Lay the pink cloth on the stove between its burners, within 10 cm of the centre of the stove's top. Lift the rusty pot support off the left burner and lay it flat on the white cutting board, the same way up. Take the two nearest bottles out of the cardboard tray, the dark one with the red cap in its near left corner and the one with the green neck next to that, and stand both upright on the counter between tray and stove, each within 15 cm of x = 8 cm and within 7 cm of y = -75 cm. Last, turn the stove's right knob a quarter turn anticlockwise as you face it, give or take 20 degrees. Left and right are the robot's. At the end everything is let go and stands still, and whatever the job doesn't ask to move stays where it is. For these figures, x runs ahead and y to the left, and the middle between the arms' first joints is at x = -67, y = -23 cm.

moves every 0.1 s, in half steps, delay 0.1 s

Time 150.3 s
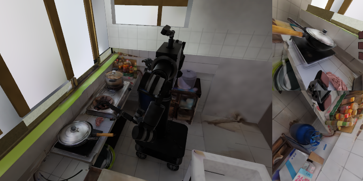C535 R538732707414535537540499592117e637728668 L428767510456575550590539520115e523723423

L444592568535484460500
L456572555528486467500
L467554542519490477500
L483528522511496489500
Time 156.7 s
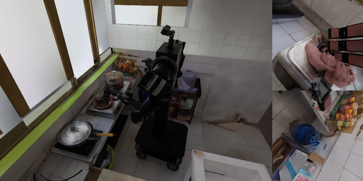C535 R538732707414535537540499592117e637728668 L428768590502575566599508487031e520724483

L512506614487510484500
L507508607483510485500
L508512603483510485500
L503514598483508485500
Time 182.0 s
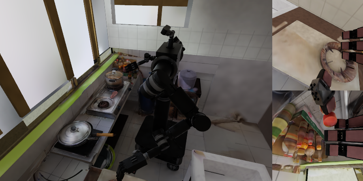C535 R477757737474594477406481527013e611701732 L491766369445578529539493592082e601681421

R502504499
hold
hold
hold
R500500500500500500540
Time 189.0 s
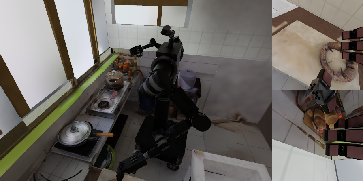C535 R495711781472594481410481540013e622682746 L491766369445578529539493592082e601681421

R407502421
R405506416e420536474
R406510418e416540465
R428546435
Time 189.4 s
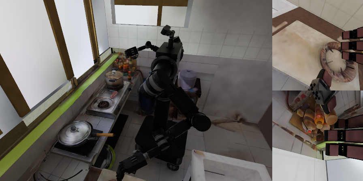C535 R477712765472594481410481541013e609687743 L491766369445578529539493592082e601681421

R449578454
R477602475
R494608490
R501596497
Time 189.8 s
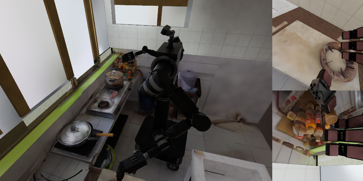C535 R467729757471594482410480540013e601694736 L491766369445578529539493592082e601681421

R501582497
R501560497
R500542496
R499520498
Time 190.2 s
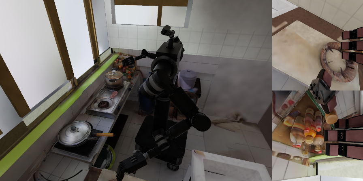C535 R468744757472594482410481540013e600699732 L491766369445578529539493592082e601681421

R500506500
R502502499
hold
hold
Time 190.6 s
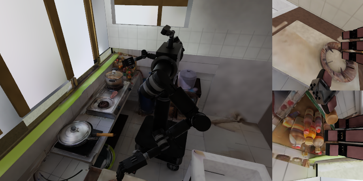C535 R467746757472594481410481540013e600699732 L491766369445578529539493592082e601681421

hold
hold
R500500500500500500540
R500500500500500500540
R500500500500500500524
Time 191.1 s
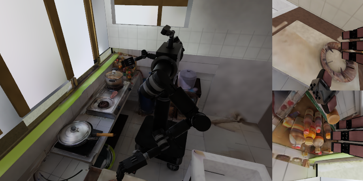C535 R467746757472594481410481540046e600699732 L491766369445578529539493592082e601681421

R500500500500500500510
hold
hold
hold
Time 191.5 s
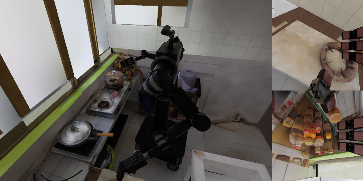C535 R467746757472594481410481540063e600699732 L491766369445578529539493592082e601681421

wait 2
R509486496
R519470492
R523446493
R523428493
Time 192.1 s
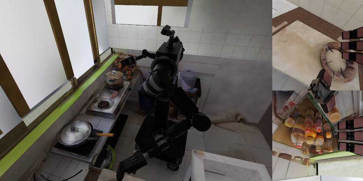C535 R470741755472594481410482540063e604698733 L491766369445578529539493592082e601681421

R548438485
R574456474
R581476471
R577484473
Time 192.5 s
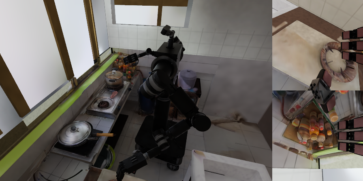C535 R482730751472594481410481540063e616695737 L491766369445578529539493592082e601681421

R546494485
R513500499
hold
hold
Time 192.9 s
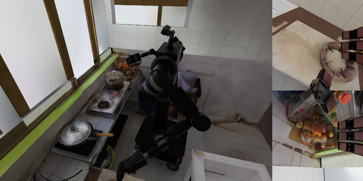C535 R489728748472594481410481540063e625694738 L491766369445578529539493592082e601681421

R514504475508492499540
R528510452516482496540
R546518427525472492526
R556520410533466491513
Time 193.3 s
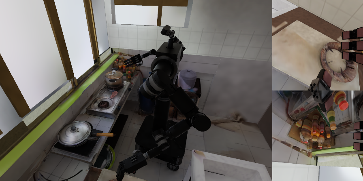C535 R493729741475596487407480529107e628693738 L491766369445578529539493592082e601681421

R557528403537464491500
R553534403537462491500
R543546405537460489500
R534552408537460491500
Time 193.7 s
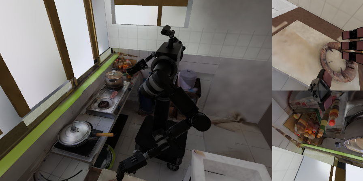C535 R505736720483598509402483496115e634692738 L491766369445578529539493592082e601681421

R520562412537460491500
R512572413537460489500
R501576418537462489500
R497580424536462492500e451552460
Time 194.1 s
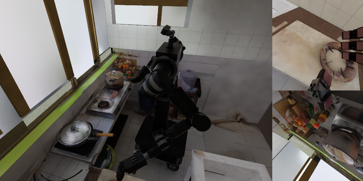C535 R509750702484593532407496464115e629697735 L491766369445578529539493592082e601681421

R496562439527470493500e464546461
R500548452519480492500
R496524476510490498500
R499506492
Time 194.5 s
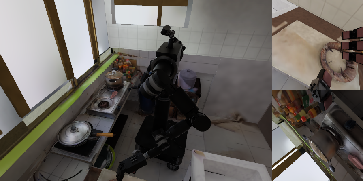C535 R508762691480587546416509447115e622705729 L491766369445578529539493592082e601681421

hold
hold
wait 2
R483508505
R463518509
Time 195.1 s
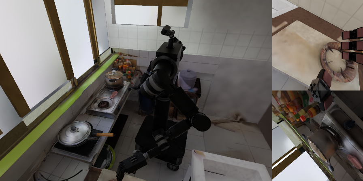C535 R507763691480586546416509446115e621706728 L491766369445578529539493592082e601681421

R454520510
R454520508
R461518510e471518477
R469516508e479518476
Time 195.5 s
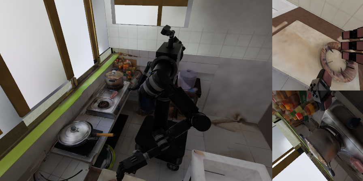C535 R498767693480586547416509446115e614707726 L491766369445578529539493592082e601681421

R476516505
R477512507
R484500509507494497500
R492490507517490493500
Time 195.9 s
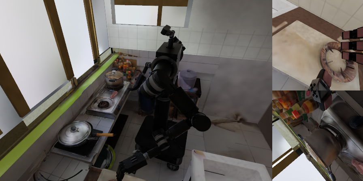C535 R493770695480586547417510446115e610710723 L491766369445578529539493592082e601681421

R488480496527486493500e460508482
R481476486536480492500e447514472
R477474475539478490500
R475470471541478490500
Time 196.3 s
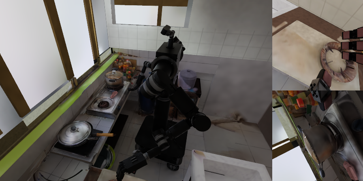C535 R491766694478575563425529440115e600710720 L491766369445578529539493592082e601681421

R475470465539478490500
R474474463537478491500e435514442
R477480466530482494500e454522437
R485486469522488495500
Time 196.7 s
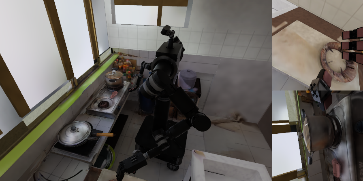C535 R486761687472556578438551441115e586711712 L491766369445578529539493592082e601681421

R491492482512492497500
R495496493e497506486
R511506495e517518482
R525512492
